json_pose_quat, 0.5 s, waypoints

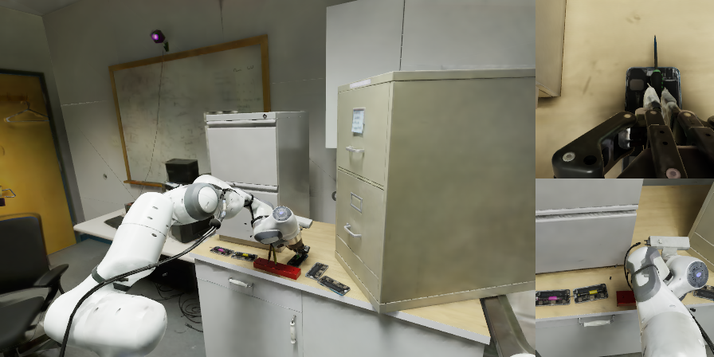R 834 -7 30, 60 12 -79, 7 -99 -10, 11. Camera -193 -564 669, 80 56 -23, 57 -82 -4
{"arm": {"position": [0.834, -0.007, 0.030], "rotation": [0.058, -0.947, -0.016, -0.317], "gripper": 0.011}}

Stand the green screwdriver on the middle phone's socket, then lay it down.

{"arm": {"position": [0.832, -0.007, 0.029], "rotation": [0.060, -0.947, -0.012, -0.315], "gripper": 0.000}}
